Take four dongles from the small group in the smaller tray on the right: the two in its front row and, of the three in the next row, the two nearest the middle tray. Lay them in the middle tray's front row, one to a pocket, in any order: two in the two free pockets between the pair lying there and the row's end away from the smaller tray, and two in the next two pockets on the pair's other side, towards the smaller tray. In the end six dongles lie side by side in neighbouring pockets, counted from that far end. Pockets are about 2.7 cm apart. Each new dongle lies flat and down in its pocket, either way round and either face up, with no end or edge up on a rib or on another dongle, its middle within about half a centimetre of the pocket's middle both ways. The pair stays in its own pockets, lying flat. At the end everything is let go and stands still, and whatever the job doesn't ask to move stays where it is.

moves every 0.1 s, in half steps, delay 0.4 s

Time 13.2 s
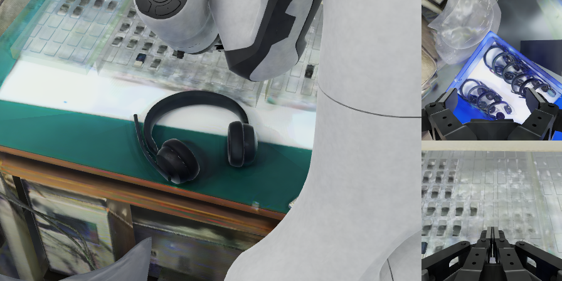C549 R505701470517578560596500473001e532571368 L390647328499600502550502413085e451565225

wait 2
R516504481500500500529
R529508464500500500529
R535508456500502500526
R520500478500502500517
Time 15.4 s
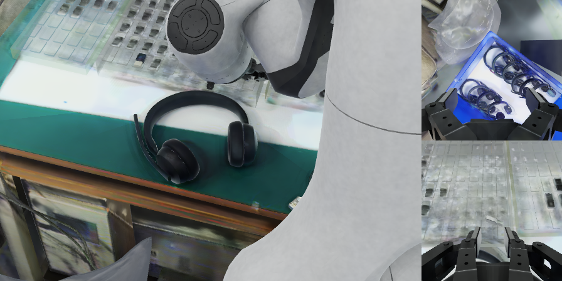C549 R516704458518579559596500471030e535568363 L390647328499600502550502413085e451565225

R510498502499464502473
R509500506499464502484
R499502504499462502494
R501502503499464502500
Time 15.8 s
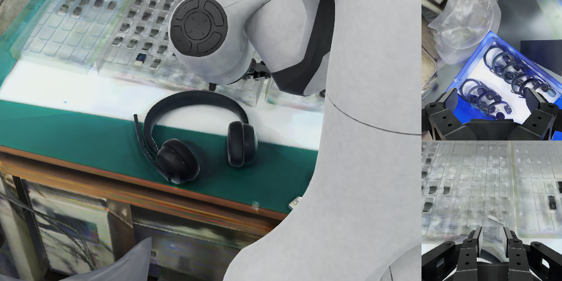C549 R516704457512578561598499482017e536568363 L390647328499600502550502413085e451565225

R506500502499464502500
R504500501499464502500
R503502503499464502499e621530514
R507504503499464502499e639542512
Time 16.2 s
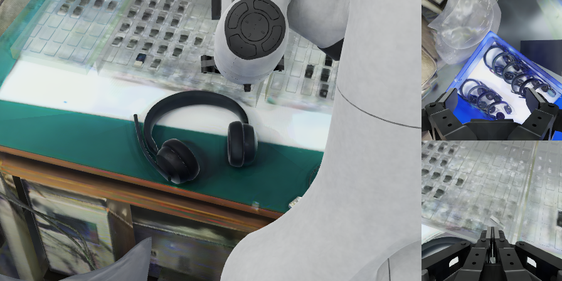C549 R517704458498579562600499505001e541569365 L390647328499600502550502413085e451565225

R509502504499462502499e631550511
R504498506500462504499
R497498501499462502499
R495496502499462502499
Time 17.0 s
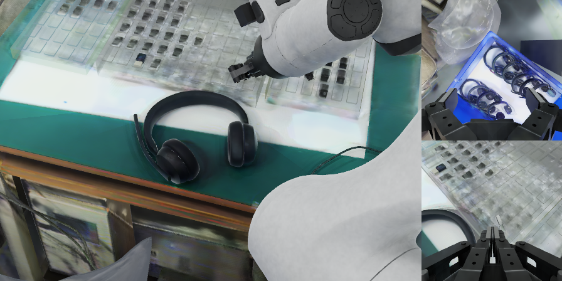C549 R519703458465579550581499558001e575583369 L390647328499600502550502413085e451565225

R500500504499478502499
R500502504499494502499
hold
R496500499
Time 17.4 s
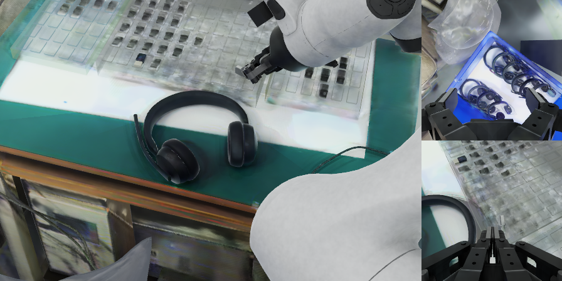C549 R521703458454579541566500575001e580589372 L390647328499600502550502413085e451565225

hold
hold
hold
R490508509
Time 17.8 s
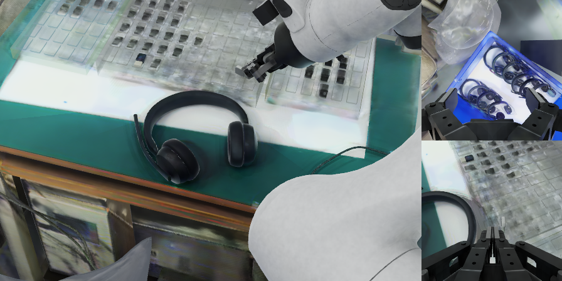C549 R521703458451579538561500579001e581592374 L390647328499600502550502413085e451565225

R478514517
R471518523
R472518521e467508528
R488512515e476502518
R496512511
R502506505
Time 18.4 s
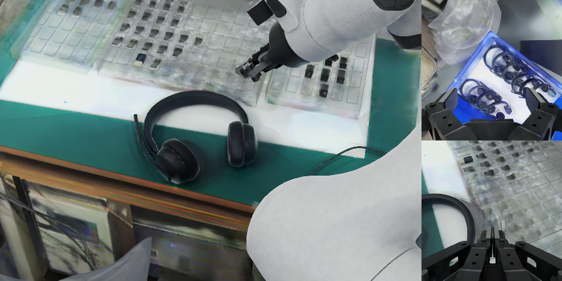C549 R517705461451578538561500579001e579593376 L390647328499600502550502413085e451565225

R503502508
R504500506
R504500506
R503498508e484496507
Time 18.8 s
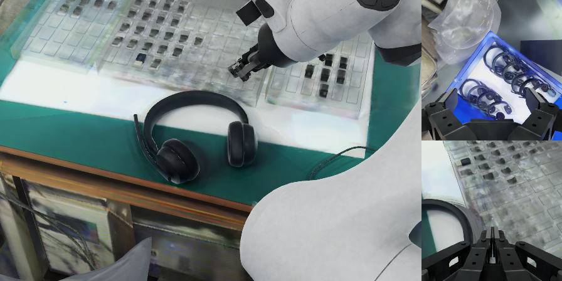C549 R516707463451578538561500579001e576594380 L390647328499600502550502413085e451565225

R503498508e482494508
R504500506
R505500504
R507494505
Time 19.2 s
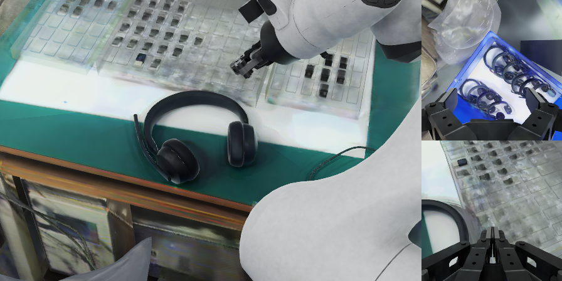C549 R517707465451578538561500579001e575594380 L390647328499600502550502413085e451565225

R506488502
R509492499499502497529
R513496499499506497529
R513500499498506499526
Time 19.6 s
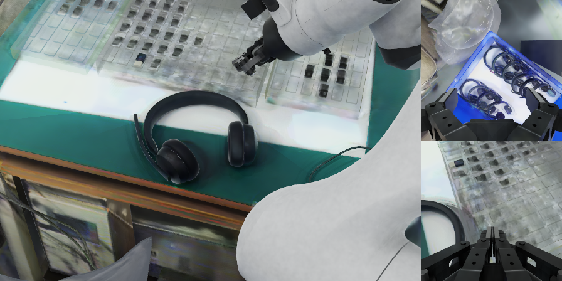C549 R518706466451578538561500579001e573593381 L390647328499600502550502413085e451565225

R513502499500506500516
R511500500500504500507
R504500500
hold
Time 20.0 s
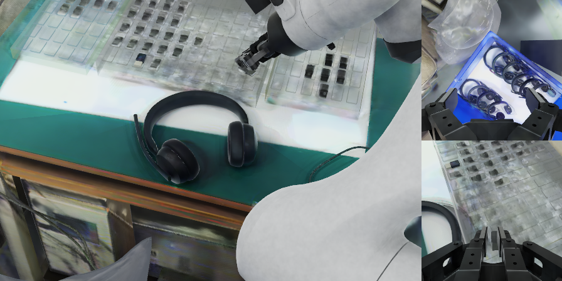C549 R520705466453579539564500577024e573592380 L390647328499600502550502413085e451565225

hold
hold
hold
R495502502
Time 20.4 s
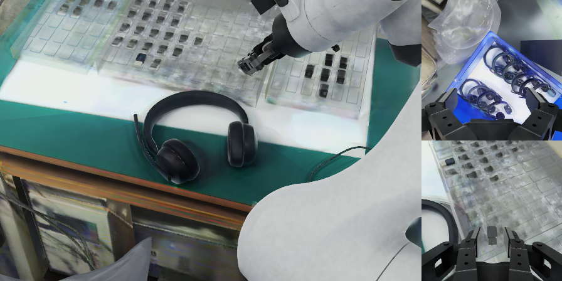C549 R521705466454579540565500576030e573592380 L390647328499600502550502413085e451565225

R491504505
R488506508500498500500
R490510509
R490510509499498502500
R493508506
R496508505
R497510503
R497512501
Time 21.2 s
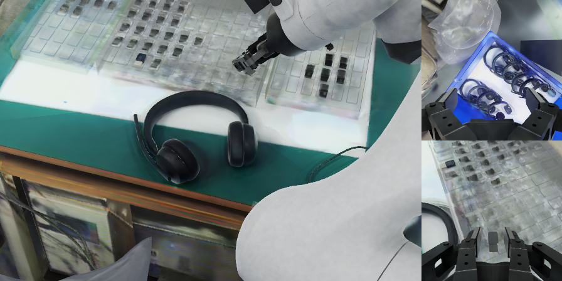C549 R519707468453579539564500577030e572593381 L390647328499600502550502413085e451565225

R499510502
R500506500
R500500500
hold
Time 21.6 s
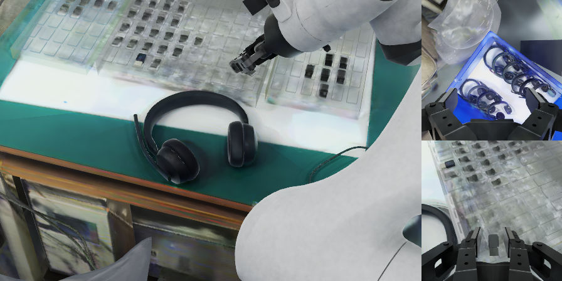C549 R518708468452579539564501577030e572595382 L390647328499600502550502413085e451565225

R500496500
hold
hold
hold
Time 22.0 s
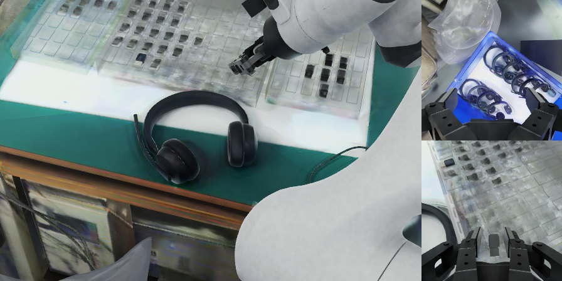C549 R518708468453579539564501577030e572595382 L390647328499600502550502413085e451565225

hold
R500498500497500490500
R500498500493498480500
R496498500491496473500
R490498504491496473500
R502512501495500485500
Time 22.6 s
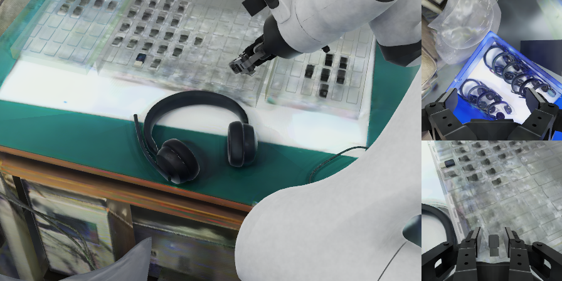C549 R519708468453579539564500577030e570594383 L390647328499600502550502413085e451565225

R510512497498502495500
R512508498
R505506498
R493504501
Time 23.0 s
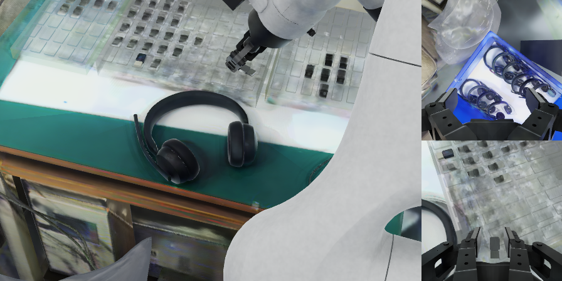C549 R517708469467588534562493578030e555589385 L390647328499600502550502413085e451565225

R495504502
R502504501500500500470
R502502501500500500470
R502502501500500500473
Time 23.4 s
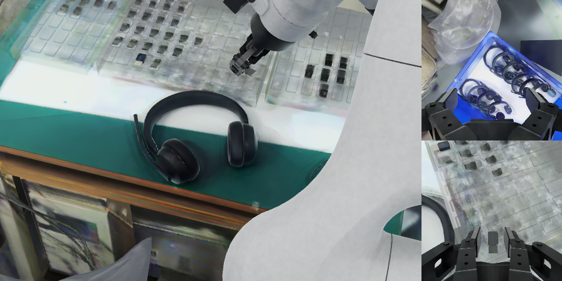C549 R518709468467588534563493578030e554589385 L390647328499600502550502413085e451565225

R500502500500498500484
R500502500500498500487
R500502500500500500487
R500502500500500500487
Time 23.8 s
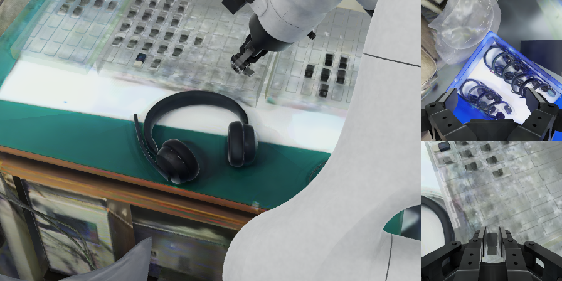C549 R518709468467588534563493578013e554589385 L390647328499600502550502413085e451565225

hold
hold
R500500500
hold
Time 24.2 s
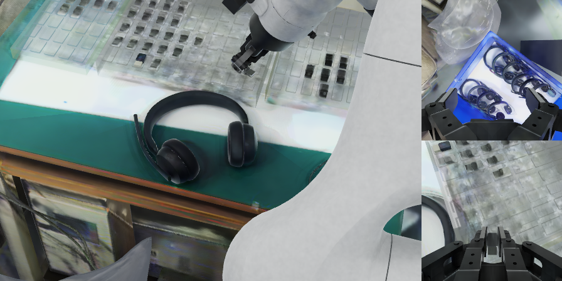C549 R518709468467588534562493578013e553589385 L390647328499600502550502413085e451565225

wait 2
R499490497
R498480495
R492470493499516502490
R487466490499530502490
R473476492500536500490
R464484492499538502490
R456490502499540502490
R453492505497540501490
R440492511497540501490
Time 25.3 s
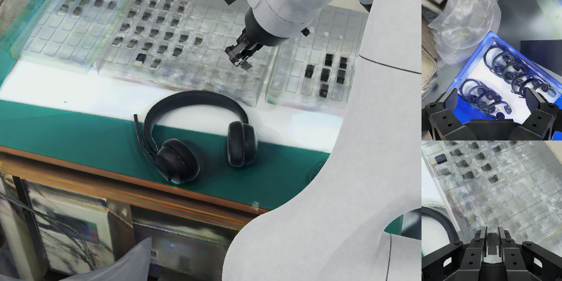C549 R516705468471588538573494569013e550584382 L390647328499600502550502413085e451565225

R429492517499540502490
R459496512500524500490
R464498514498520499490
R464498516497530503490
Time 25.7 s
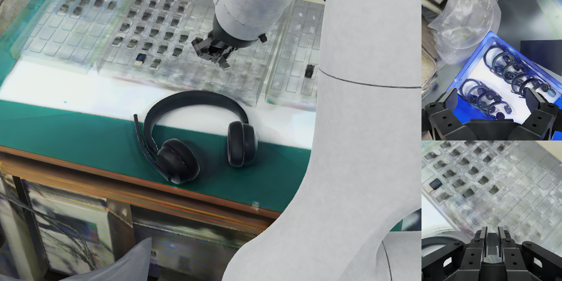C549 R505703468483588545591497542013e533580378 L390647328499600502550502413085e451565225

R452492518500524500490
R430498513500524500490
R453502516497534501490
R464496520497524501490
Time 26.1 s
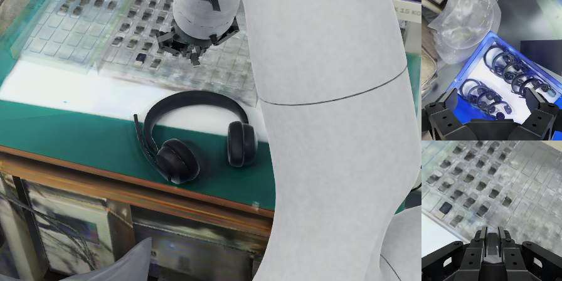C549 R498704472492588547598498522013e513584376 L390647328499600502550502413085e451565225

R445498515499522502490
R463500513499526504490
R465496516498524499490
R464496509500514500490
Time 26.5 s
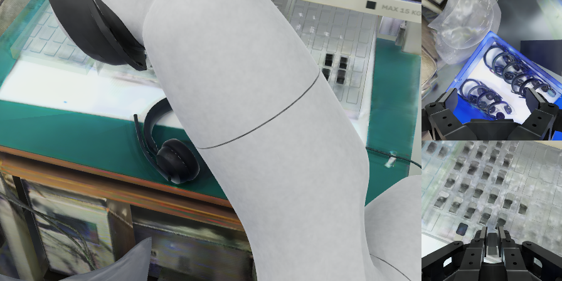C549 R484704475500588548600497505013e495594373 L390647328499600502550502413085e451565225

R477496508500514500490
R484498507499516504490
R483498510502512505490
R483496504503506503490
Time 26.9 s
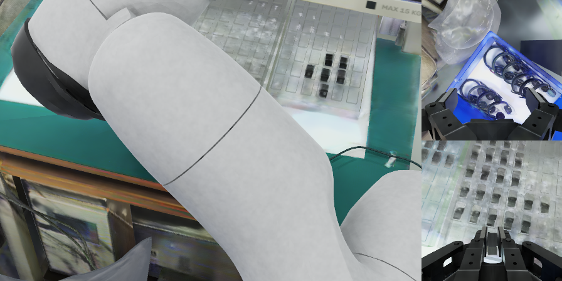C549 R476706477507588548599498490013e486604374 L390647328499600502550502413085e451565225

R496498494
R503494499
R500490500
R498492499
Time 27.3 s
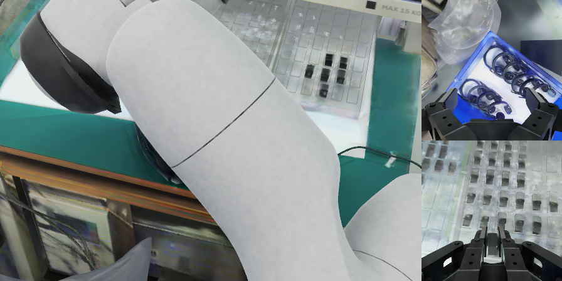C549 R473707478508587548598501482013e487606376 L390647328499600502550502413085e451565225

R498492499
R501494498
hold
hold
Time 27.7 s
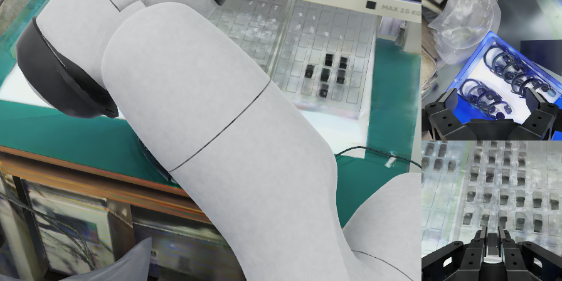C549 R473706478508587548598501482013e487607375 L390647328499600502550502413085e451565225

hold
hold
hold
R529502492498504499490
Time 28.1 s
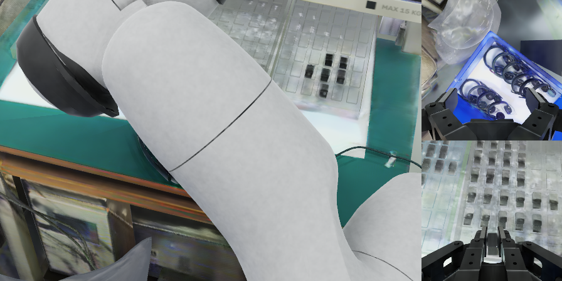C549 R474706478508587548598501482013e487605375 L390647328499600502550502413085e451565225

R558504484498506499490
R553502487
R543500489500504500490
R536502486e496488488
R545506485498504499490e494490487
R530502495
R521502496500502500490
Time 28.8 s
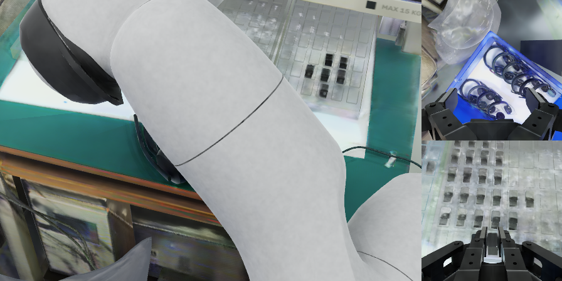C549 R483706475510588547598500478013e489601374 L390647328499600502550502413085e451565225

R513502494
R523502492500504500490
R521502496e498498495
R516500498e495502496
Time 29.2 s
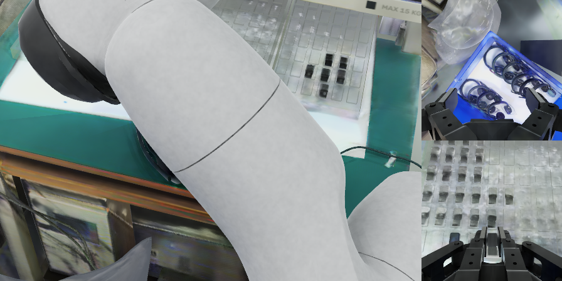C549 R490706473511588545597500476013e489599373 L390647328499600502550502413085e451565225

R512502496
R513502494498502499490
R512502498
R512502498
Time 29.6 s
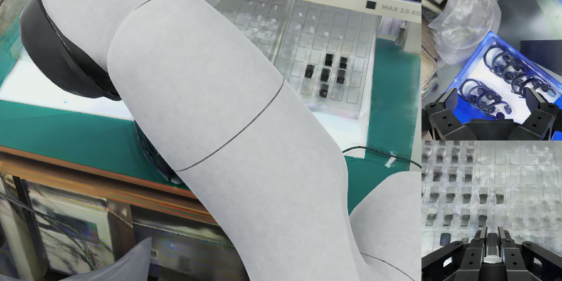C549 R494707472512588545597500474013e490598372 L390647328499600502550502413085e451565225

R507502499
hold
hold
hold
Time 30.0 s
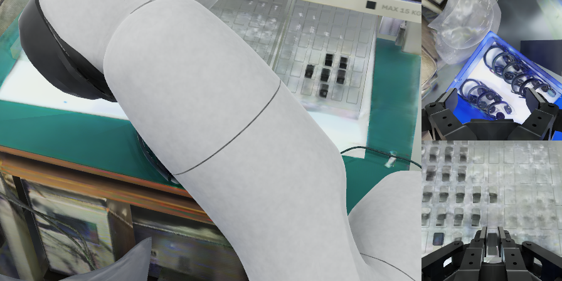C549 R497707471513589544596500473013e490597372 L390647328499600502550502413085e451565225

hold
hold
hold
hold
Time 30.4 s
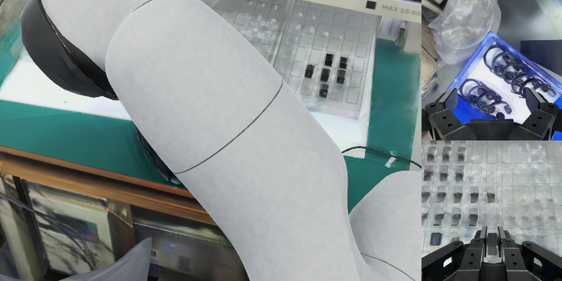C549 R497707471512589544596500473013e490597372 L390647328499600502550502413085e451565225

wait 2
R497500503503502499490
R495502507
R496504505
R499506502
R503506499
R503508499
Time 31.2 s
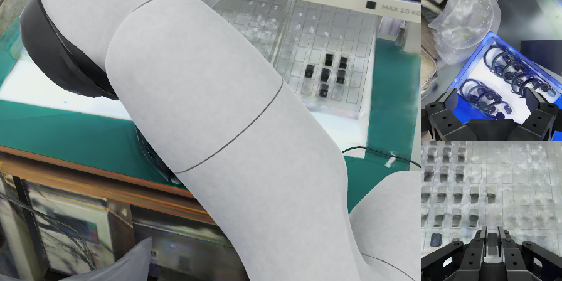C549 R496707472513588545596500473013e490597372 L390647328499600502550502413085e451565225

R500510500
R500510500
R500508500
R499508502
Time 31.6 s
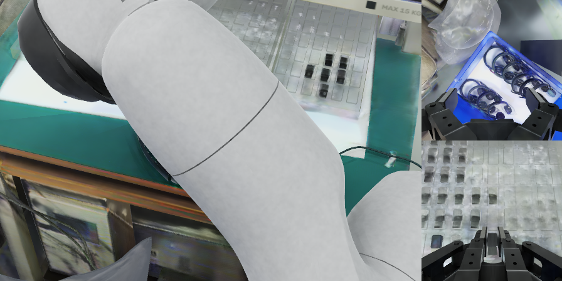C549 R496708472513588545596500473013e489598372 L390647328499600502550502413085e451565225

R500510500
R500510500
R500510500
R500500500
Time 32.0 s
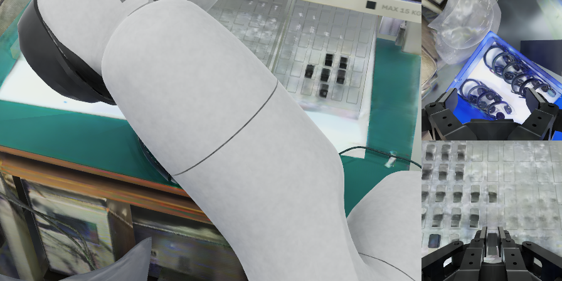C549 R496710472513588545596500473013e489599372 L390647328499600502550502413085e451565225

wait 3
R500496500500500500514
R500492500500500500507
R512472496500500500507
R522456494
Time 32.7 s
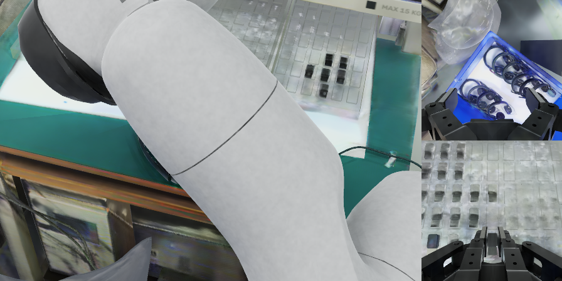C549 R496710472513588545596500473013e489599372 L390647328499600502550502413085e451565225

R550462488503500499500
R567482484505498498500
R573500479505498498500
R568500480506498500500
